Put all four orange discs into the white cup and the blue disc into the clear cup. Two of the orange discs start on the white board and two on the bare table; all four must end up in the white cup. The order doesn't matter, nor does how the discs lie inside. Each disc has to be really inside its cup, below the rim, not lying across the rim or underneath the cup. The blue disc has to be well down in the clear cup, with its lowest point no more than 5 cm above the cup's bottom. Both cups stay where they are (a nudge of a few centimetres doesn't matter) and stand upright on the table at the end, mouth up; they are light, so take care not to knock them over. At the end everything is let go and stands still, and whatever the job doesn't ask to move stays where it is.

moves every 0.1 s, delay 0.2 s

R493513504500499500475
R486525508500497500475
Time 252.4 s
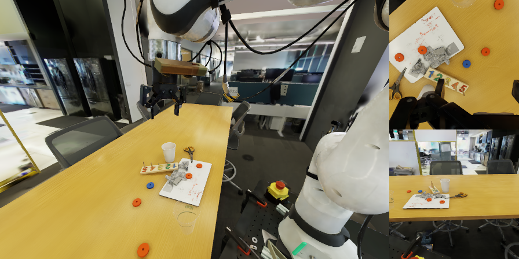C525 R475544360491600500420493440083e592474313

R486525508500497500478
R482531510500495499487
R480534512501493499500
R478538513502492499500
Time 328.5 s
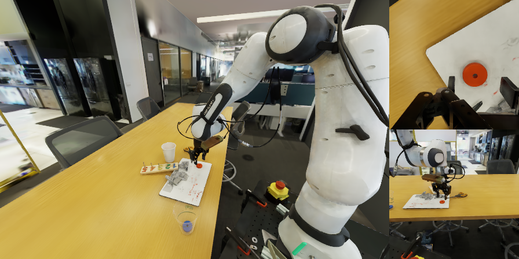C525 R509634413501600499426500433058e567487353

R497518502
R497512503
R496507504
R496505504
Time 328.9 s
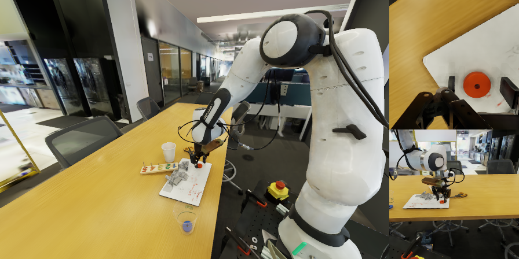C525 R510639412502600499426500433058e566489355

R496504504
R496504504
R497504503
R498504502501500501460
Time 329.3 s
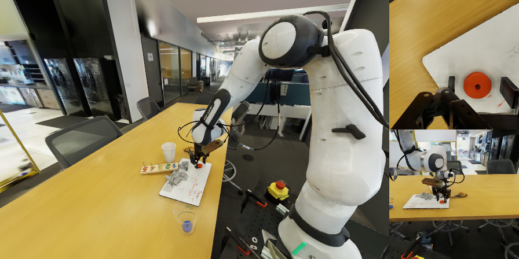C525 R509639412501600499426500433058e565490355

R498503502501500500460
R499501501500500500460
R499500501500500500460
R499499501500500500462
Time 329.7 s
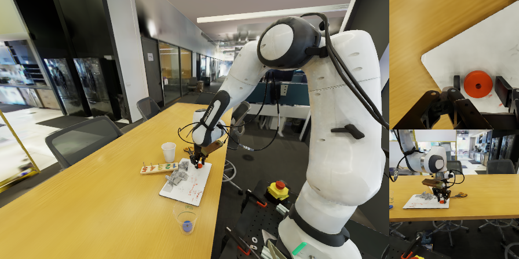C525 R509640413501600500426501433037e565490356

R500499500500500500463
R500499500500500500463
hold
hold
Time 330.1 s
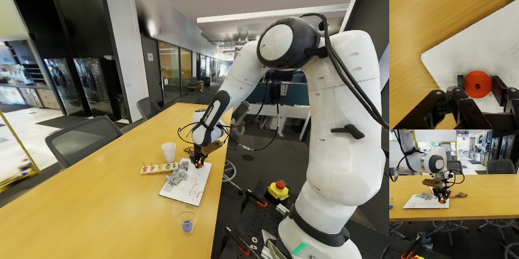C525 R508640413500600500426501433037e565490355

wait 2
R500485499
R500470500
R495449501
R492432500
R479426503
R469428504
R462445505
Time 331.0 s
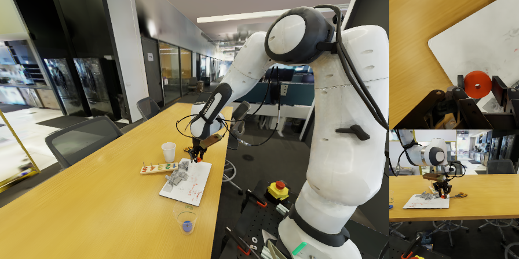C525 R506629416501600502426502433037e567487352

R458463507497500500490
R458477508496501500490
R456488510496501500490
R453495513496501500490
